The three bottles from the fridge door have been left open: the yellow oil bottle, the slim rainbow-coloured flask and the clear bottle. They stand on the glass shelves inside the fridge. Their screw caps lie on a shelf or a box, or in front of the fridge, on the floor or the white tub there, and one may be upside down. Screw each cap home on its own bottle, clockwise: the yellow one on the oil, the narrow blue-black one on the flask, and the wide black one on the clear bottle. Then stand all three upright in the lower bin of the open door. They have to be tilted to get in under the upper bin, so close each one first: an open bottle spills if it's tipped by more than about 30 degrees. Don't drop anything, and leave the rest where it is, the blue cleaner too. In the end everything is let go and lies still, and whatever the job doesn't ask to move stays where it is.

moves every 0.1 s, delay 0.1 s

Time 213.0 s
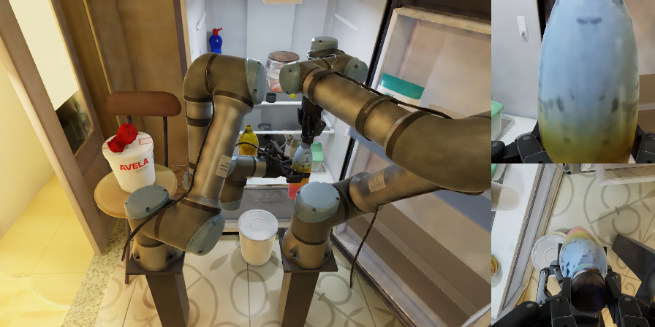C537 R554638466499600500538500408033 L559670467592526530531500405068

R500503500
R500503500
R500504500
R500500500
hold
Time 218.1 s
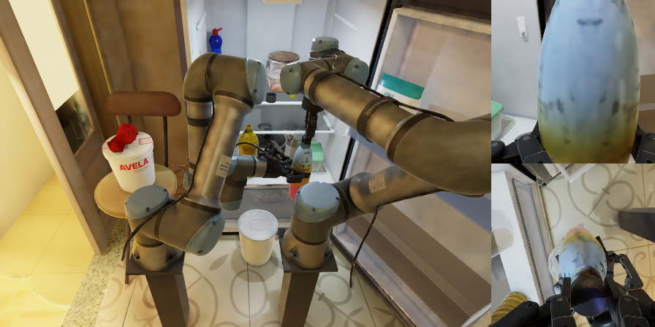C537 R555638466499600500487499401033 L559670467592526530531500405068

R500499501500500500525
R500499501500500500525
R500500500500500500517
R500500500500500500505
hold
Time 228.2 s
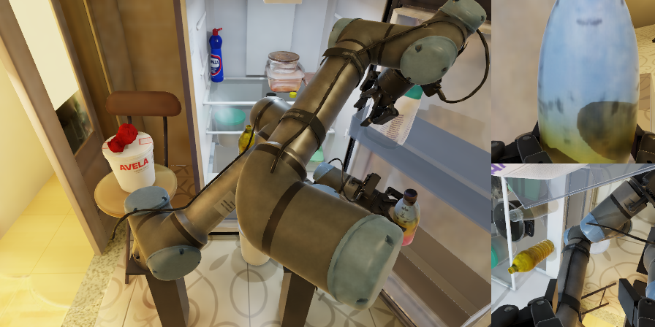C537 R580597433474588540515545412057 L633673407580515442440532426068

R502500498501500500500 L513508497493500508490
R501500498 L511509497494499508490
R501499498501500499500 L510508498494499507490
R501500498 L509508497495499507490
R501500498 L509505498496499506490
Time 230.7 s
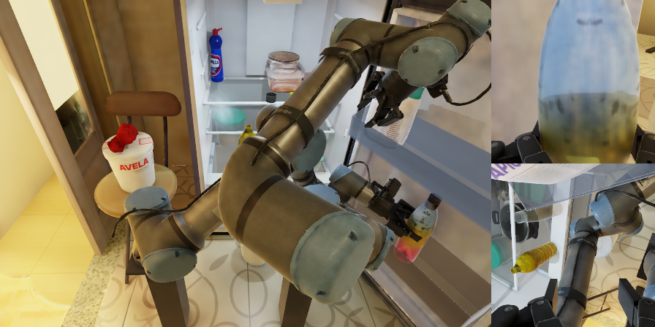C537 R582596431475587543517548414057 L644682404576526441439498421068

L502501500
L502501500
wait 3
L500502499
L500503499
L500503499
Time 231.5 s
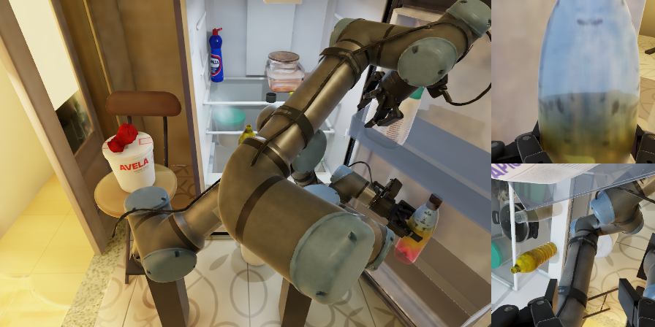C537 R582596431475587543517548414057 L644683404576526440439496421068

L500503500
L500502500
L500502500
L500502500
L500503500
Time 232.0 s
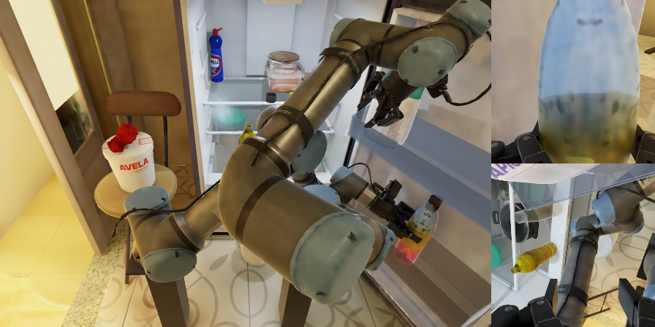C537 R582596431475587543517548414057 L644684404576526440439496421068

L500502500
L500502500
L500502500
L500503500
L500503500
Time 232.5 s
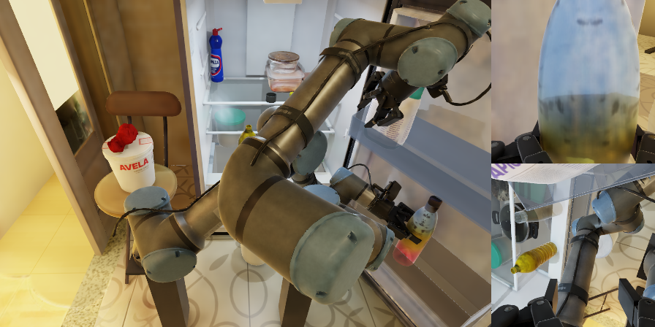C537 R582596431475587543517548414057 L644685404576526440439496421068

L500503500
L500500500
hold
hold
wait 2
L500500500500500500520
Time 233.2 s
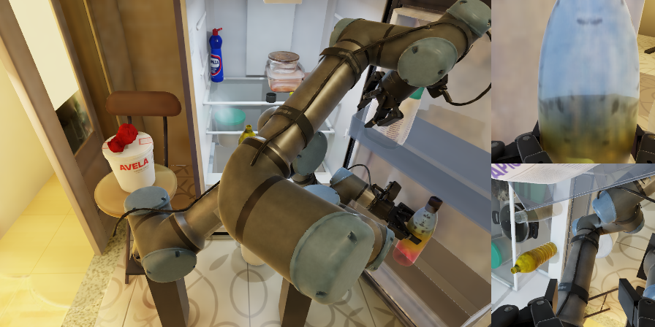C537 R582596431475587543517548414057 L644685404576525440439496421068

L500500500500500500520
L500500500500500500520
L500500500500500500514
hold
hold
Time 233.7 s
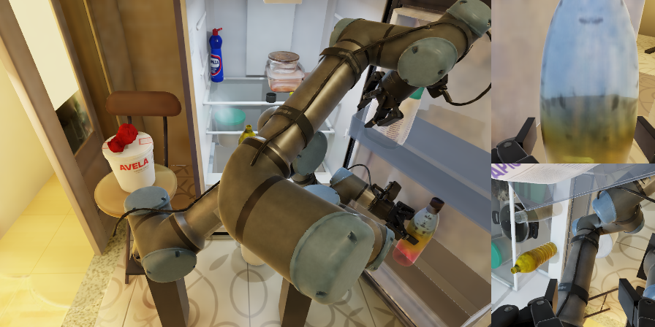C537 R582596431475587543517548414057 L644685404576525440439496421088

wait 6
R499500505500496499500 L496498504
R497500510501492498500 L491497507
R496500514501489497500 L487495510
R496499514502489497500 L487495511
R495500515501489497500 L488495511
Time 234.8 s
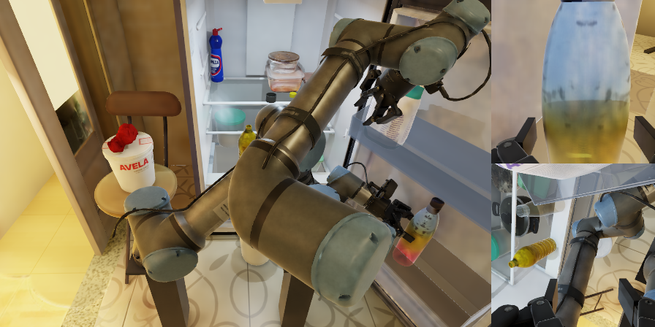C537 R580596435473587541528548417057 L641684406576526440439496421088

R494499516502488497500 L489496511
R493500516501488497500 L489496510
R495500514501490497500 L490496509
R495501514501490497500 L491496508
R494500514502490497500 L491497508
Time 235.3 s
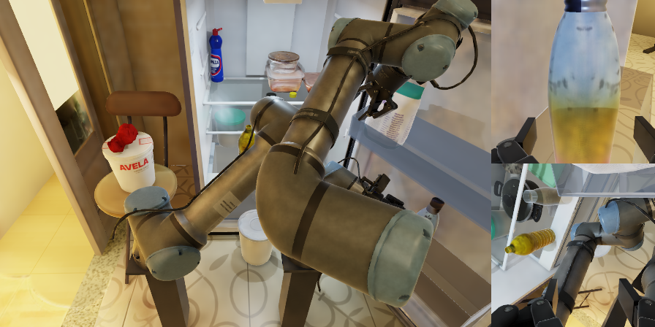C537 R578596441471587539543548424057 L636682410576526440439496421088

R493501515502489497500 L490497509
R493501515501490497500 L490497509
R494501515501490497500 L491497510501499500500
R493501516501489497500 L490498511501498500500
R493501516501489497500 L490499512501497500500
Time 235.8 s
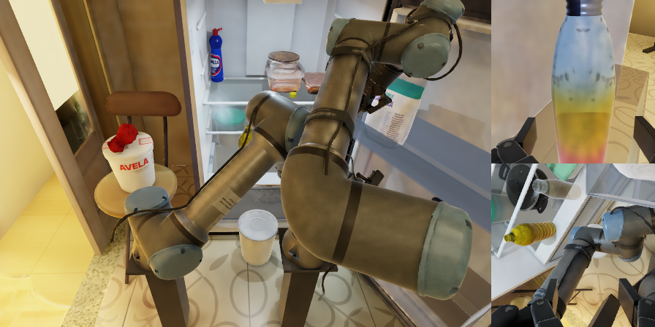C537 R575596448469588536557548433057 L632681414576526441440496420088

R493501516501489497500 L489500513501497501500
R495500511501493498500 L493500510
R496500510501494498500 L492500510501497501500
R496500509501495499500 L492501511501496500500
R495501511501494498500 L489502514501494501500
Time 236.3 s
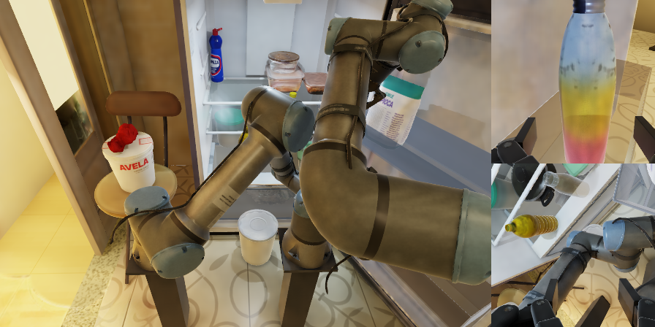C537 R572597453468589533567546441057 L628681418579528445444497417088

R495501511501494498500 L490502515501495501500
R494501511501493498500 L490502515501495502500
R495502511501493498500 L490502515502495501500
R495501510501494498500 L492501512502495501500
R496501509501495498500 L491501512501495501500
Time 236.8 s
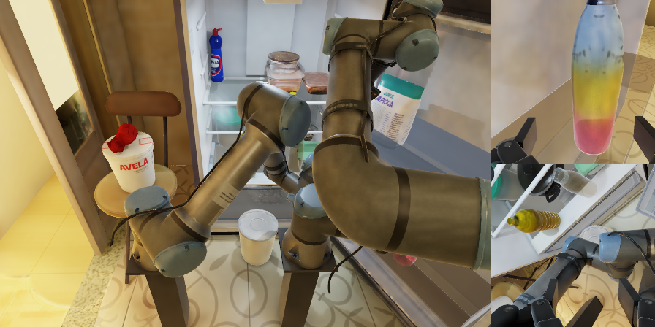C537 R570597457467589532573545449057 L623682424582530452450498413088

R496502509500496498500 L491501512501495502500
R495502510501495498500 L489502514501494501500
R495502510500495498500 L490502514502494501500
R495502509501495499500 L489502515502493501500
R496502509500495498500 L489503515502493502500
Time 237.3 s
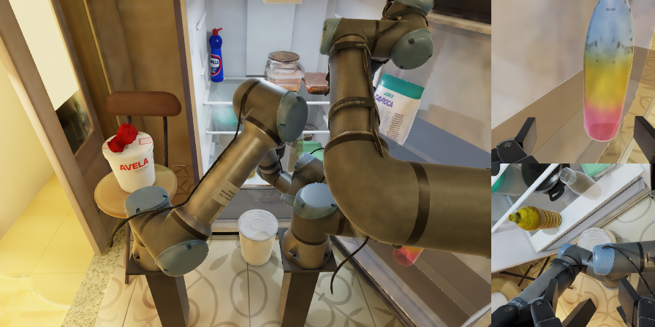C537 R568598461467590530578543455057 L619683430585533460458498409088

R495501510501495498500 L490501514501494501500
R495503510500495498500 L490501514501494501500
R495503510501495499500 L490501513502494501500
R495504510500495498500 L489501514502493502500
R495504511500495498500 L489501514502493501500
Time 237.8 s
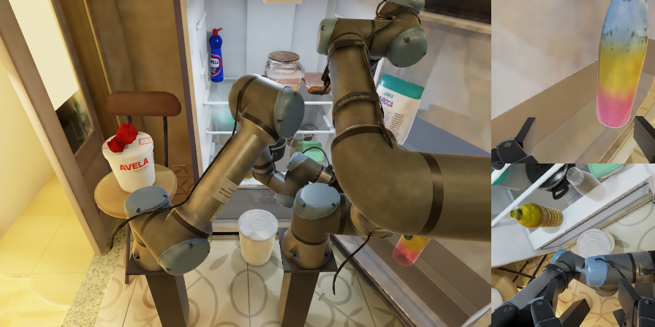C537 R566599465468590528582542461057 L614684435588536469467500406088

R495504511500495498500 L489501515502493501500
R495503511500496499500 L489501514502493501500
R496502508500497499500 L492500511501495501500
R496503509500497498500 L491500510501495501500
R497503510500496498500 L491500512501494501500
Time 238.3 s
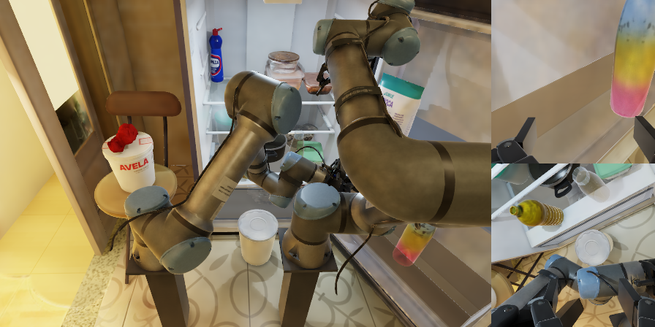C537 R564601469468591526585540466057 L610684441590538478476501403088

R495505512500496498500 L488501514502492501500
R496506511500496499500 L489500514502492501500
R495505511500496498500 L488500513502493501500
R496506511499496498500 L489500514501493501500
R496504508499497498500 L492500510501495501500
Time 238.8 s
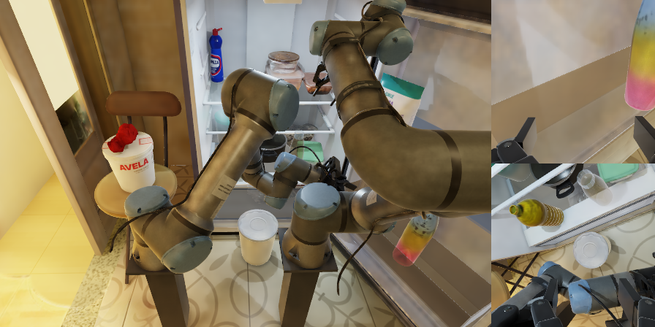C537 R562604474470592524588537471057 L605684446591540489487503401088

R497503508 L492501510501495501500
R497503509500498499500 L491501510501495501500
R497505512500497499500 L488501513501493501500
R497506511500497498500 L488501513501493501500
R497505511500497498500 L488501513501493501500
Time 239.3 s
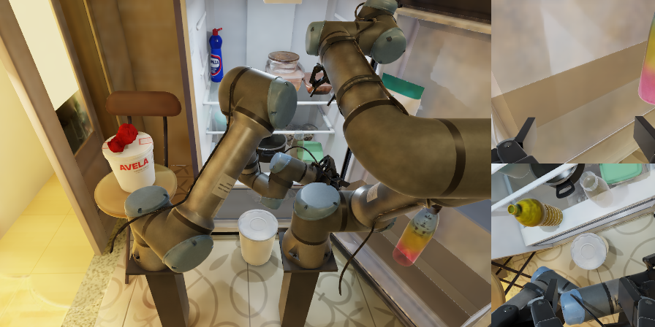C537 R561606478470593522590535474057 L601685451591542498496505400088

R497505511500497498500 L488501513501493500500
R498505509 L491500510501495500500
R498504509 L491501510501495500500
R499504509499499499500 L490502510501494501500
R498506510499498499500 L487502512501493501500
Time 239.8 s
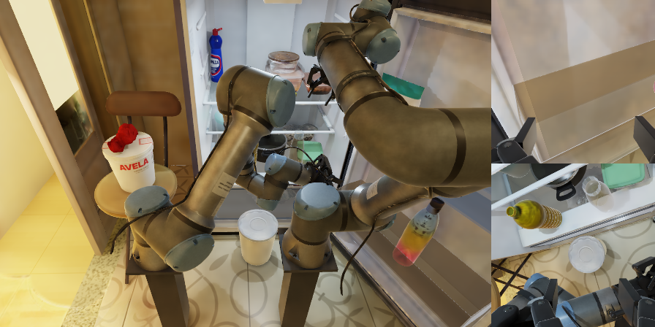C537 R561608482472593521591533477057 L596685455590542507505506400088

R498505511499498498500 L487502512501493501500
R498505511 L487502513500493501500
R499506511499498498500 L487501513500493501500
R499504509 L489501510500494501500
R499504509 L489501509501494500500
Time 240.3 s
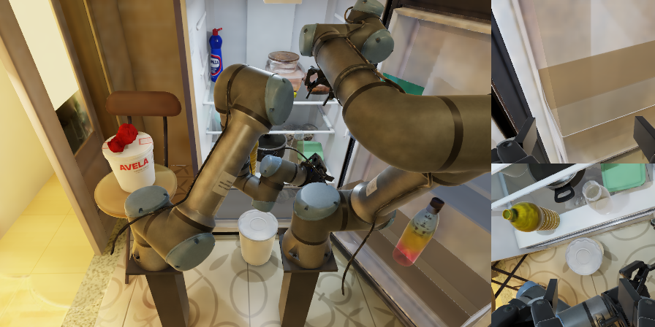C537 R560611486473594519593530479057 L590686460588544517515507401088

R498504509500499499500 L489502510501494500500
R498505511 L487503511500493500500
R498505511500498498500 L486504512500493501500
R499504511 L486504511500493501500
R499504511500498498500 L486504511500493501500
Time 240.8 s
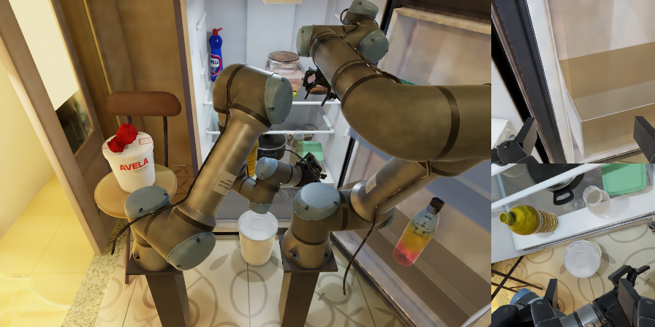C537 R560613490475595519594529480057 L585687465586544526525508404088

R499504509 L489503509500494501500
R499504510 L488503509500494501500
R499504510500498499500 L488503509500494501500
R499505511 L486503510500493500500
R499504511 L486503511500493500500
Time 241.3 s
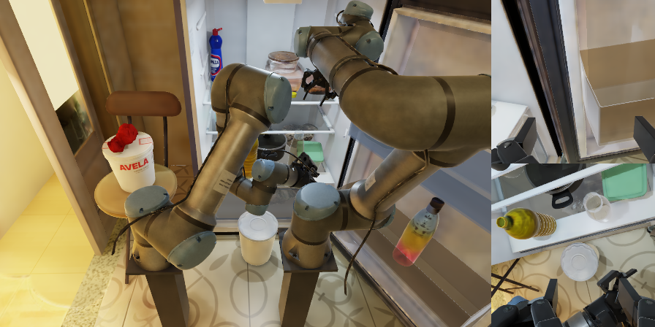C537 R560615494476596518595527482057 L580687469583545534534508406088

R498505511500499499500 L485504511500493500500
R498505511 L485504511500493501500
R499504509500498498500 L488504508500494501500
R499503509 L488503508500495501500
R499503510 L487503509500494500500
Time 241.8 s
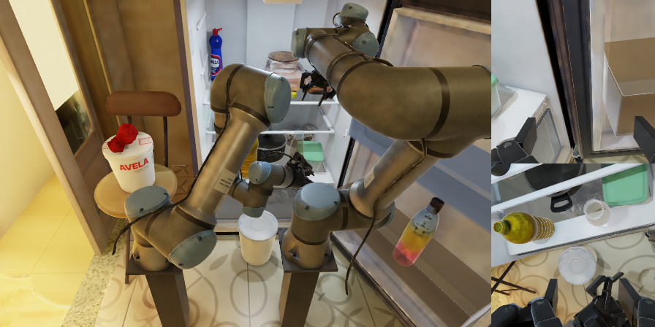C537 R559617498478596517595525484057 L574688473579545542543509410088

R498504511500499499500 L485504510500493500500
R499504511 L485504510500493500500
R499504511500498498500 L485503510500493500500
R499504511 L485503510500493500500
R499504510 L487503508500494500500
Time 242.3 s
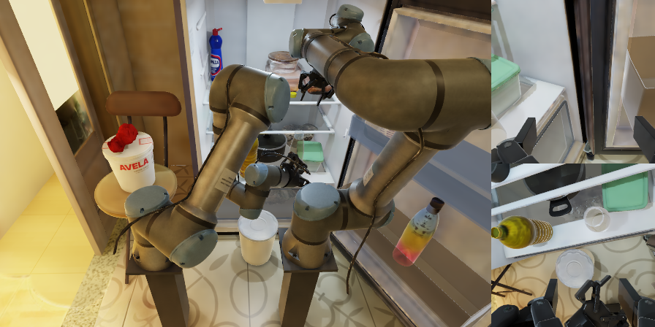C537 R559619503479596517596523485057 L568689477574545550552509415088

R499504510501499499500 L486503508500494501500
R499504510 L486503508500494500500
R498504511501498498500 L484503509500493500500
R498504510 L485503509500493500500
R498503511 L484503509500493500500
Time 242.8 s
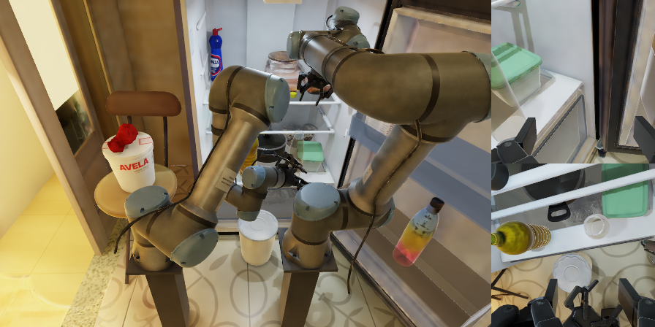C537 R559621507481597517597521487057 L561690480569545557560509421088

R499504511500499499500 L485503509500493500500
R499503510 L486502508500494500500
R499503509500499498500 L486502508500494500500
R499503510 L485502508500494500500
R498504511501498498500 L484502509501494500500
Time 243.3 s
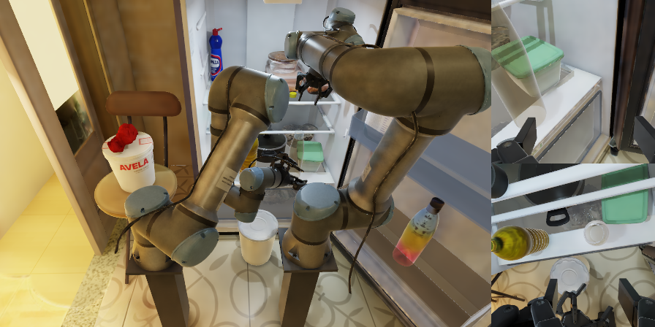C537 R559623511483597517597519488057 L555690484563544564568509427088

R499504511 L485502509501493500500
R499504510 L484503509500493500500
R499504511500499499500 L484503508500493500500
R499503510 L486502506500494500500
R499503510501499498500 L486502507501494499500
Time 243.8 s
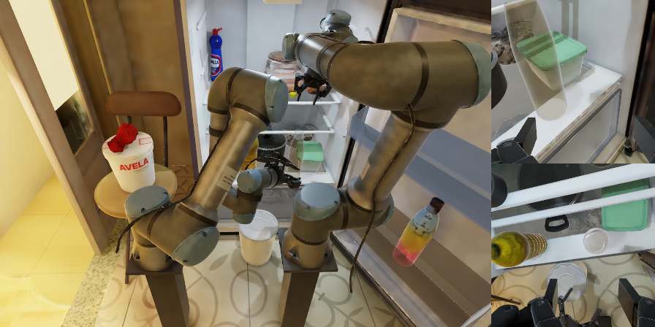C537 R558625515484597517598518490057 L548691488556543570575510434088

R498503509 L485502507500494499500
R498504511501498499500 L484502508500494499500
R499505510 L484501508500493500500
R499504511500498499500 L484501508501493500500
R499503510 L483502507501493500500
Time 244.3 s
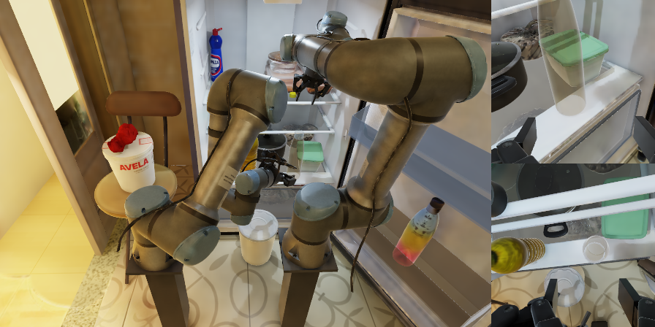C537 R558627519485597518598517492057 L542691491549542576581509442088

R499503510501499498500 L486502506500494499500
R498503510 L485502507500494499500
R498503510 L485502507500494499500
R498504510500499499500 L483502507501493500500
R499503511501498498500 L484502507501493499500
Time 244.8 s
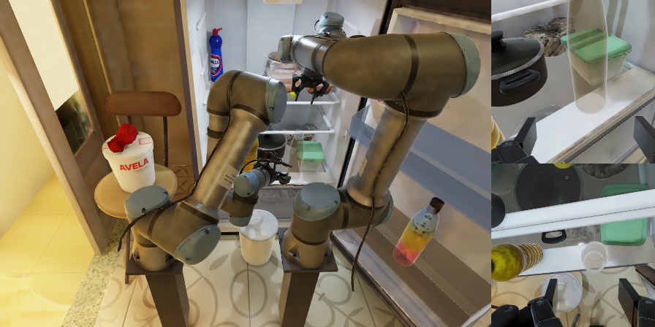C537 R558628523487597518599515493057 L535691494542541581586509450088

R499503511 L484502507501493499500
R498503511 L484502507501494499500
R498503510500499499500 L485502507501494500500
R498502510 L485502507501494499500
R498501510501498498500 L485502507501494499500
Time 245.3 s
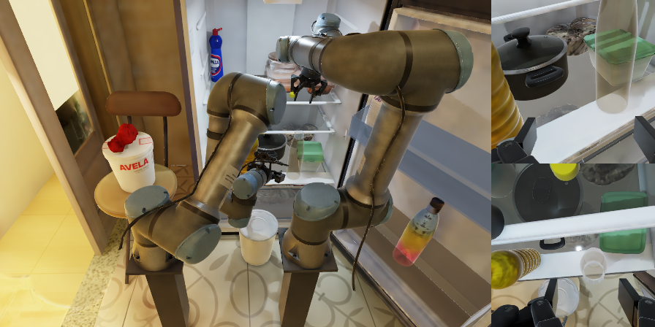C537 R558630527489598519599512495057 L528692497535539585591508459088

R498501511 L484502508501494499500
R497501512501498498500 L484502508501493499500
R498502512501499498500 L484502508501493499500
R498501512 L484501508501493499500
R498501510501499498500 L486501506501495499500
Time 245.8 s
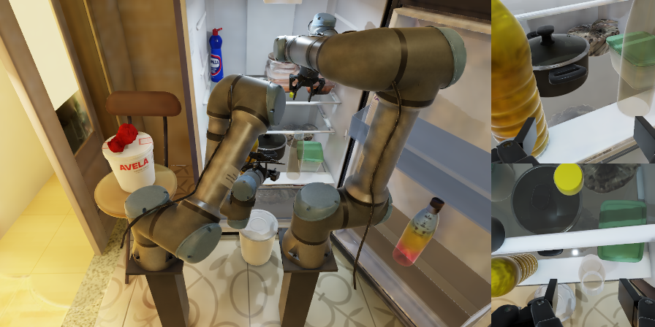C537 R557630532491598520599510497057 L521692500527537589595507469088

R497500510 L487501507501494498500
R497501510501498498500 L486502508501494498500
R497500512502498498500 L485501510502493498500
R496500512502498498500 L484501509502494499500
R496500512501498498500 L486501509502494499500
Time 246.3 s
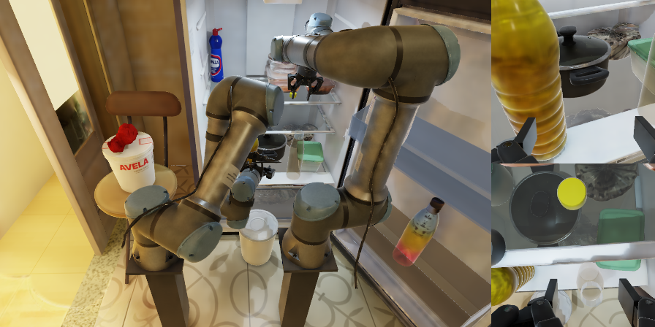C537 R556630536493597522600507499057 L515692503519534592597505478088

R496500511 L486501508501494499500
R497500510501498498500 L488501508502494498500
R498500506 L492501505501496499500
R497500506 L493501506501497499500
R497501505500499499500 L494500506501498499500
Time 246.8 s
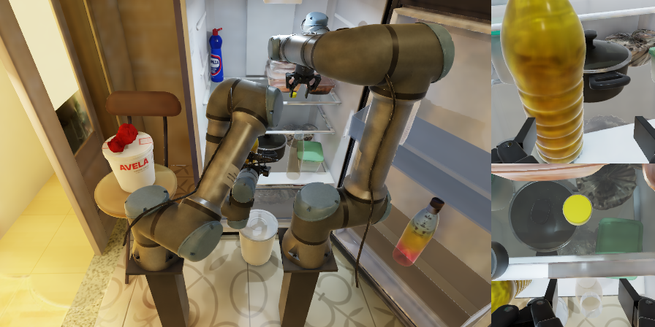C537 R556630540495597522600505501057 L511692506513532594599504485088

R496501507 L492499507502497498500
R497500506501499498500 L493500506502497499500
R497500506 L493500506501497499500
R497500505 L494500506501497499500
R497501505 L495500505
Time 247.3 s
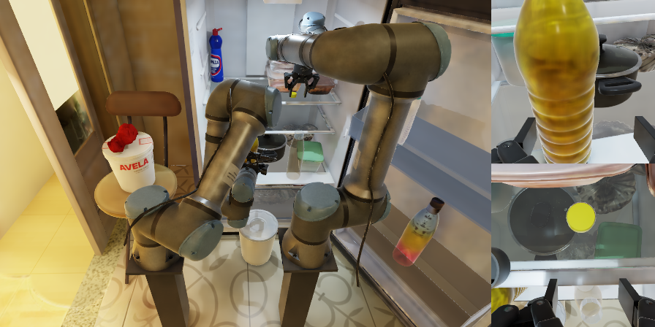C537 R555631542497597523600503502057 L508691509510530595599502489088

R497500505500499499500 L496500505501498499500
R497500505 L496500504
R498500503 L496500504501498499500
R498500503 L496501503
R498500503 L496501503501498500500
